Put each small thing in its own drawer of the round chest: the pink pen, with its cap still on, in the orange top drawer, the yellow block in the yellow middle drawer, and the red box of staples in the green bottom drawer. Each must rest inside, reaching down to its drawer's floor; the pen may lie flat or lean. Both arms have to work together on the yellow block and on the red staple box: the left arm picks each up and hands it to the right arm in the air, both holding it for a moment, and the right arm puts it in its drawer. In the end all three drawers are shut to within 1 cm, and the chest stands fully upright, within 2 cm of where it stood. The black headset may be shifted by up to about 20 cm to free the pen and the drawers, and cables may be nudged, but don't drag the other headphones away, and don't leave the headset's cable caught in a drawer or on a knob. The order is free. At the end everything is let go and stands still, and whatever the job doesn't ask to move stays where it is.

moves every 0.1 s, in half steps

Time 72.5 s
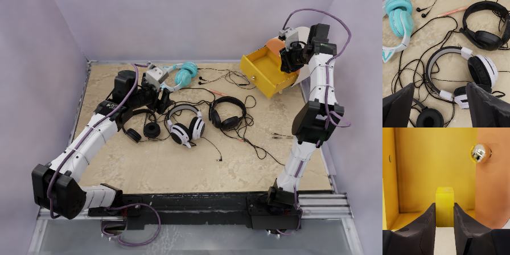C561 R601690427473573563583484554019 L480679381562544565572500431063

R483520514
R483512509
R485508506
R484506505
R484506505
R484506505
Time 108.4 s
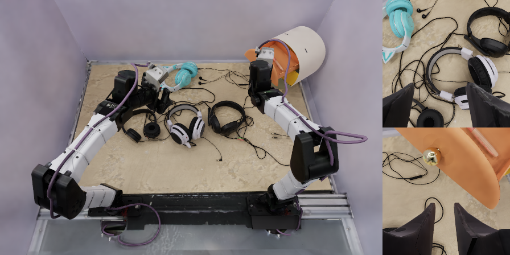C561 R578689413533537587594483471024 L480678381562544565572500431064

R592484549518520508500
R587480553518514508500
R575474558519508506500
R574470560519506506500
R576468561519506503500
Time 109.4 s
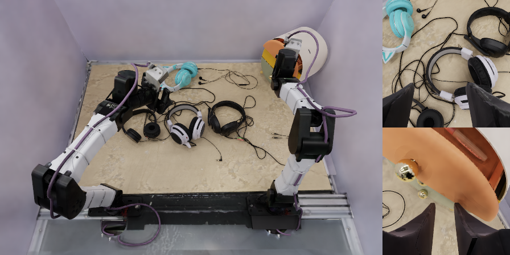C561 R607694430543536583590487458024 L480678381562544565572500431064

R555462542516500500500
R551462535516500500500
R542462528516500500500
R536464522514500499500
R508458502514500499500
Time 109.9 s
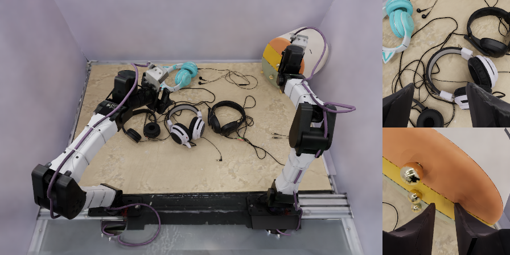C561 R612694435543535583590488458024 L480678381562544565572500431064

R488450484514500499500
R468444464513502501500
R453436444513504501500
R445426438516504500500
R455428441516506500522
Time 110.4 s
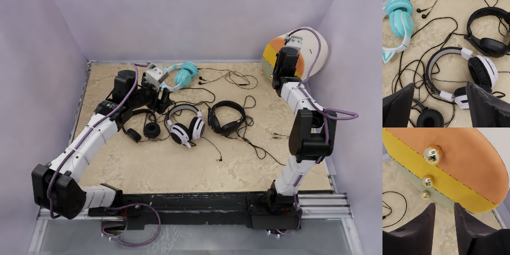C561 R604689429541534585591487461027 L480678381562544565572500431064

R472442448515508502522
R485462453510510503515
R489474457507510504500
R491476463507508504500
R495472468509508505500
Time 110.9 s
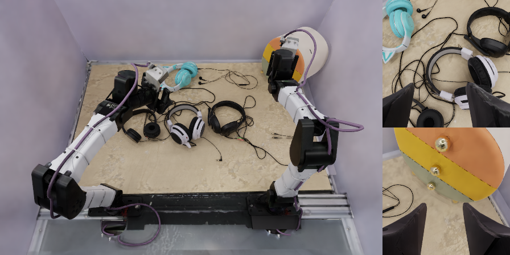C561 R599686423542533585591486461045 L480678381562544565572500431064

R496470470510508503500
R498470471511508504500
R495472472511506504500
R495472472510506506500
R501472478510506506500
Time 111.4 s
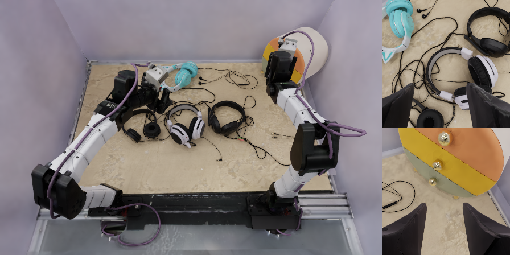C561 R596685420542533585591486460045 L480678381562544565572500431064

R503474481510508506500
R507478483510508503500
R508480486510506503500
R508478486510506503500
R508478486510506503500
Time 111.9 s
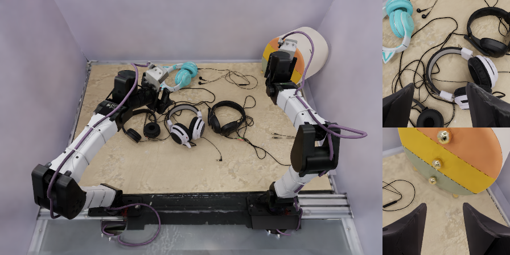C561 R596684419543533584590487460045 L480678381562544565572500431064

R506476490510506503500
R506478494510504503500
R503488499505502503500
hold
R503502504
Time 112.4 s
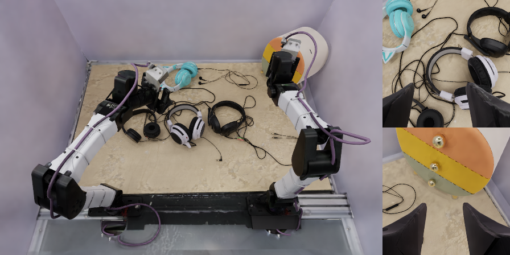C561 R597681418544530585590490457045 L480678381562544565572500431064

R503502504
R503502504
R500502504
R498502503
R498502503
R498502503
hold
R498502503
R498502503
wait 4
R499496502
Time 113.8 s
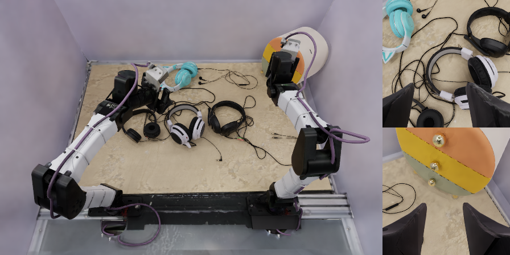C561 R597682418544531584590490457045 L480678381562544565572500431064

R499496502
R500496500
R474510493495492502492
R449526485486484504492
R427538475480478507494
R413550468473472508491
R409556461470472509491
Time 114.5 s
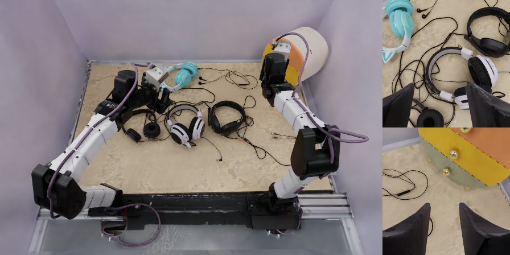C561 R587686417534538586594489468033 L480678381562544565572500431064

R414556457470472509493
R415554455470472509491
R416554453470474509491
R417556452469474510494
R415556451469474510490
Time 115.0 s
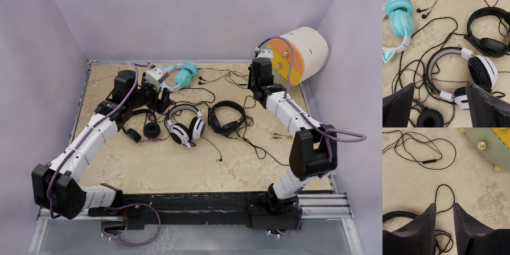C561 R571695412517552584599490486020 L480678381562544565572500431064

R414556452467474509491
R415558455468474508494
R417564461468474508494
R420572462468474508495
R430570466471478507500
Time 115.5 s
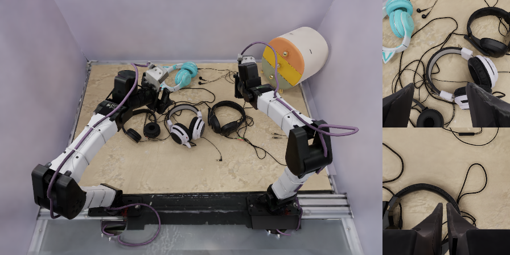C561 R555704407501565576600494504005 L480678381562544565572500431064

R438574472476482507500
R442578477479484504500
R452574483484488505500
R458582488486490504500
R463586493489492503500
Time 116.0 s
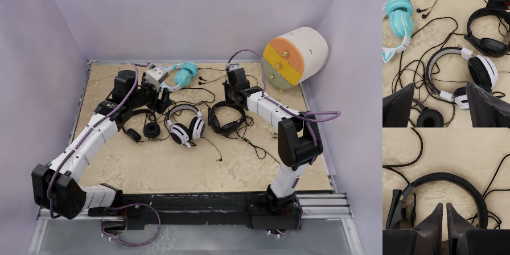C561 R546717405492572569599498513005 L480678381562544565572500431064

R470582492491494504500
R478584490492494502500
R484582491495496502500
R488568500
R492560507
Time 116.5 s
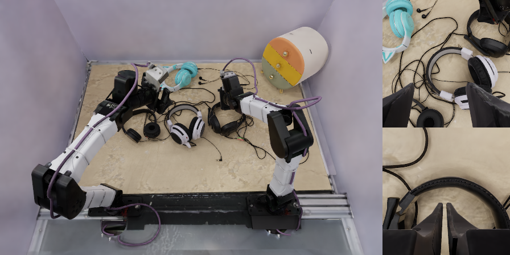C561 R543729406490574566599499516005 L480678381562544565572500431064

R492540518
R495524529
R496508541
R496498548
R502498547
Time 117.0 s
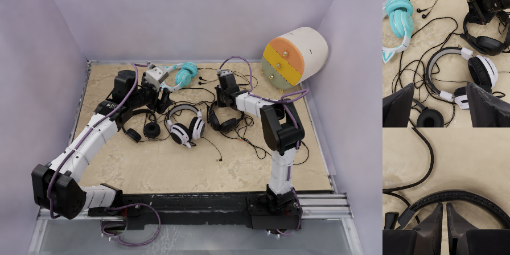C561 R539733414488573567599501516005 L480678381562544565572500431064

R506506542
R509512537493498496500
R508514534491498495500
R511516517491498495500
R514516503492498493500
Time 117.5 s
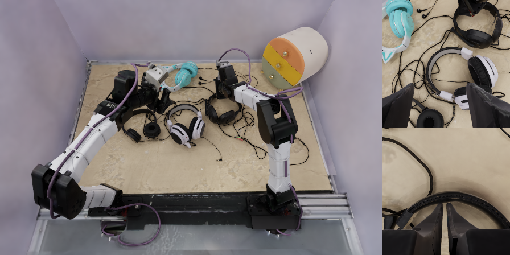C561 R539732424488573568599502516005 L480678381562544565572500431064

R514508483492498493500
R513498473492498493500
R513470459494498494505
R514444446494498494505
R515400444496498495529
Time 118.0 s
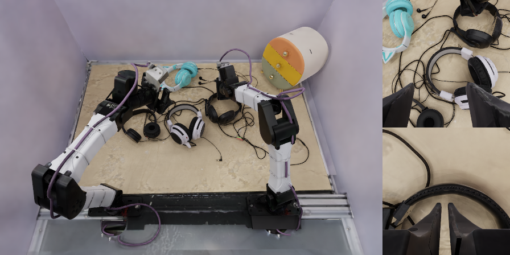C561 R540730421489574566599501516013 L480678381562544565572500431064

R514366450497498496526
R511352456497498496540
R506350460496498495527
R508400461494500494519
R509450459490500494500
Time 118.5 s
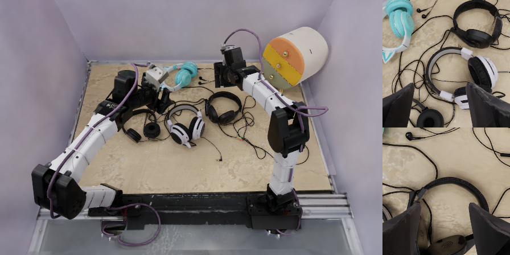C561 R540704419487571569599502516060 L480678381562544565572500431064

R512492458488500493500
R510506465488500493500
R507500474494500494500
R505496478496500495500
R505494482
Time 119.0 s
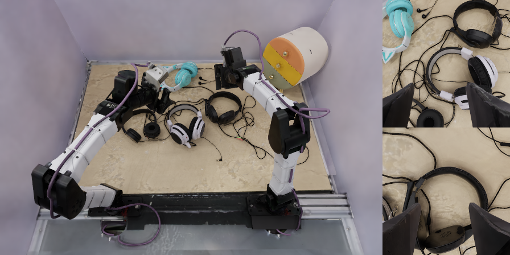C561 R541705416488575565599501516060 L480678381562544565572500431064

R505492487
R505492491
R505498496
R502506497
R501512498
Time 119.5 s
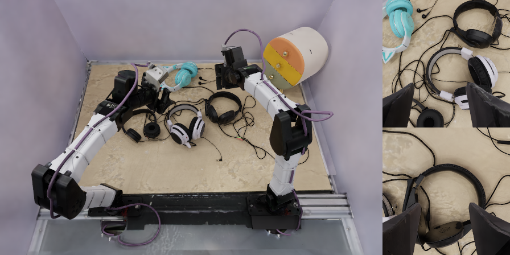C561 R541703415489575565599500516060 L480678381562544565572500431064

R500510500
R499504502
hold
hold
hold
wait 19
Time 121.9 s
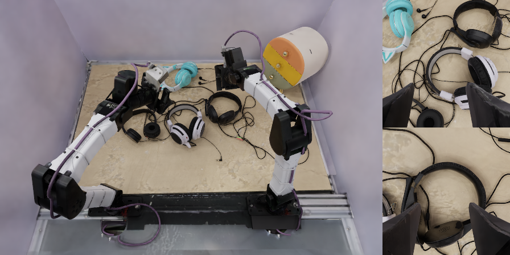C561 R541704414490575565599500516060 L480678381562544565572500431064

hold
hold
hold
hold
hold
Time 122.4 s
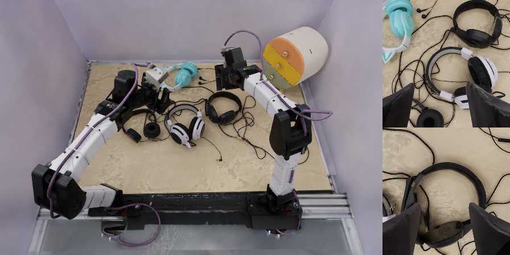C561 R541704414490575565599500516060 L480678381562544565572500431064

done
